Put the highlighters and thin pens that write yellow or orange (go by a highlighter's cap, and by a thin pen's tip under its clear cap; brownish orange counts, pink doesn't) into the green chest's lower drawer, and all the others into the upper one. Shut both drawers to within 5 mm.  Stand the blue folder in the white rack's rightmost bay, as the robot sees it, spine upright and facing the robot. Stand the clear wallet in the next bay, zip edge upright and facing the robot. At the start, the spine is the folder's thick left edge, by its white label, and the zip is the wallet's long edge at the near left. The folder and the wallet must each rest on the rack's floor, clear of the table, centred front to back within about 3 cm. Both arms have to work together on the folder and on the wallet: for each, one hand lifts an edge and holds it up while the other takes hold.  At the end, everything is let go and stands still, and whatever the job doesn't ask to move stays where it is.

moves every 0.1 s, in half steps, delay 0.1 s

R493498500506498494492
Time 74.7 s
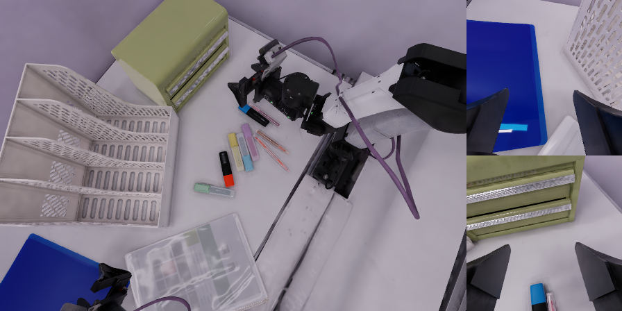C575 R508652348431510572572507569087 L419658215416519551550488586087

R486496500510498491492
R467492501526494478471
R447484500540492466476
R434464506554490461461
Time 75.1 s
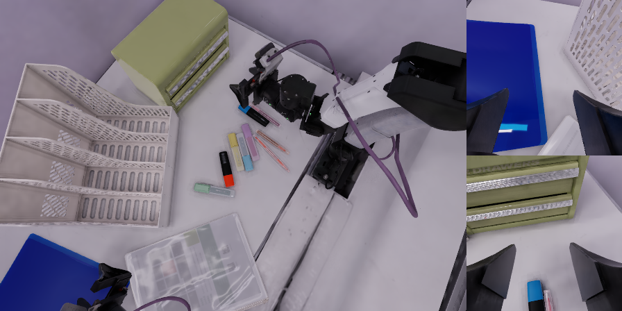C575 R508656347430514570571498570065 L419658215416519551550488586087

R433448512562490463476
R444446514565490461484
R453452512567490457500
R456454510569490456500
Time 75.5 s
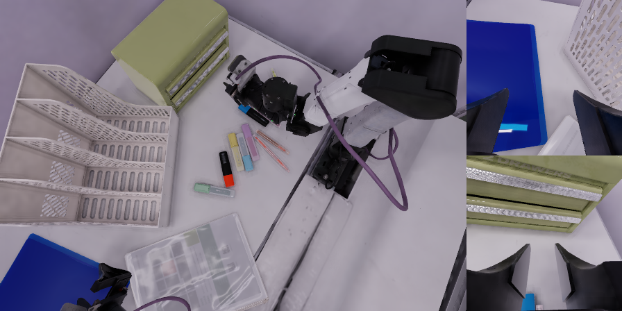C575 R499655347428514568561466572034 L419658215416519551550488586087

R458454509569490456500
R460454508569488456500
R462452509569488459500
R461452507569488459500
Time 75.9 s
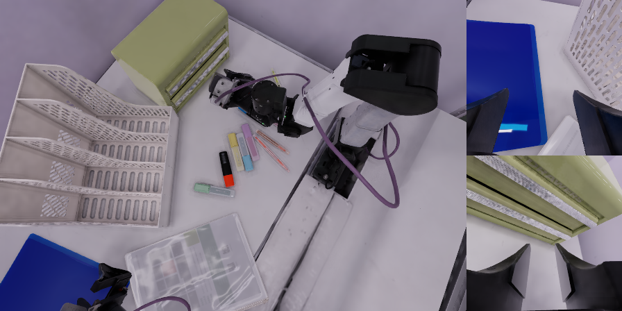C575 R495654348426514566542433561034 L419658215416519551550488586087

R460454505567486457500
R460456501566486458500
R460454501564486459500
R461458500559486465500
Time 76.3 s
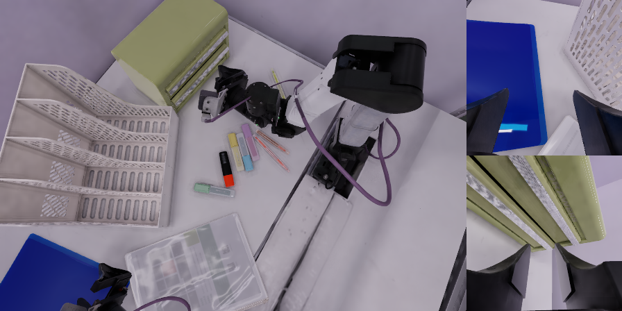C575 R493652349425514564518410540034 L419658215416519551550488586087

R463460499552486470500
R467462498540490480500
R471462496531492489500
R473462496524492496500
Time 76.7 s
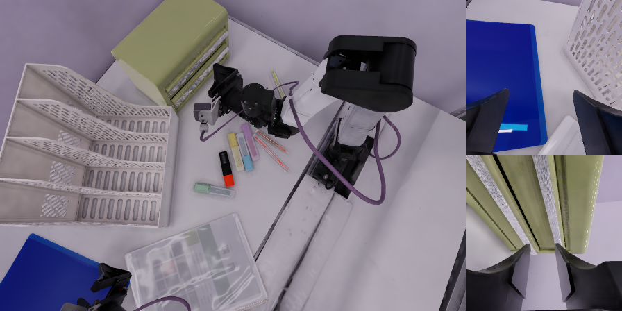C575 R491651350424515563498402521034 L419658215416519551550488586087

R475466495517494500500
R475466495514494503500
R476468497512496504500
R475468495511496505500
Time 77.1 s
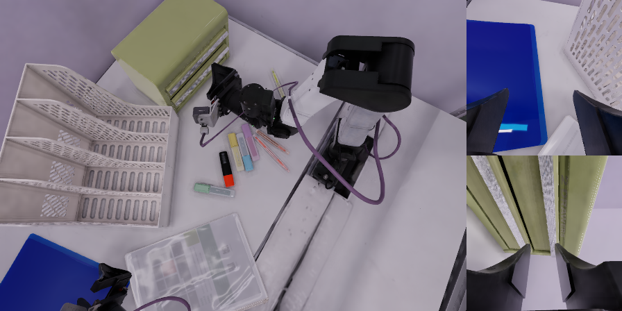C575 R490650350424515563492401514034 L419658215416519551550488586087

R475470495511494505500
R475470495511494505500
R476470497511494505500
R476470497511496505500
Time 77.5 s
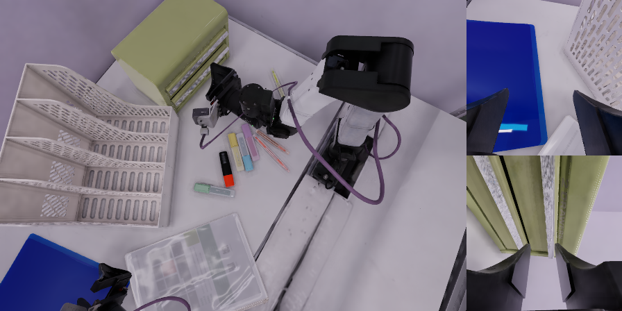C575 R490650350423515562490401511034 L419658215416519551550488586087

R476470497511496505500
R476470497509496506500
R476470497507496507500
R479470497506496508500
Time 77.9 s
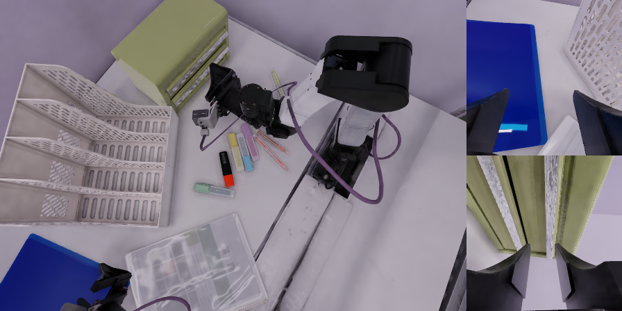C575 R489650350423515562487401508034 L419658215416519551550488586087

R479470497504496509500
R479470497504498509500
R479470497504498509500
R479470497504498509500
R481472496504498509500
R481472496504498509500
R481472496504498509500
R481472496504496509500
R481472496504496509500
R481472496504498509500
R481472496504498509500
R482472498504498509500
R481472496504498509500
R481472496504498509500
R481472496504498509500
R481472496504496509500
R481472496504496509500
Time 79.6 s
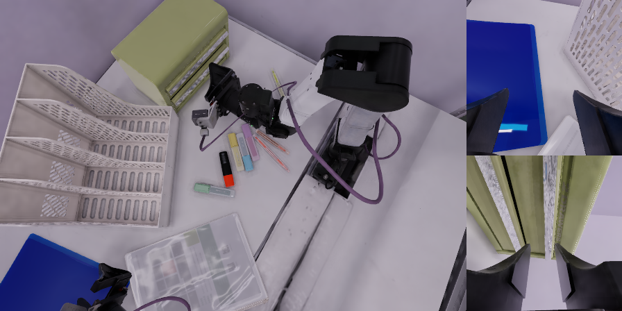C575 R489649350423515562487401508034 L419658215416519551550488586087

R483476497504498509500
R486478497503498508500
R486478497503498508500
R486478497503498508500
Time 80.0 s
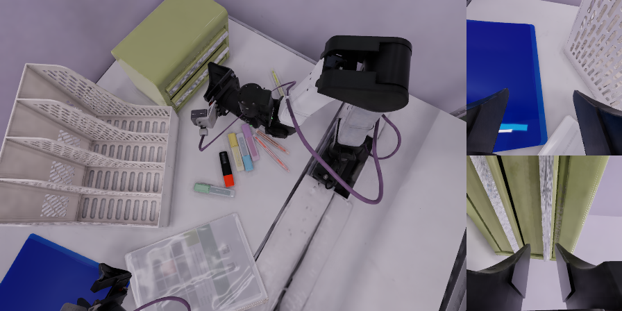C575 R488649350423514562488401507034 L419658215416519551550488586087

R486478497503498508500
R476484507503498508500
R464490515503498508500
R465490516503498508500
R466488518503498508500
R472482519503500508500
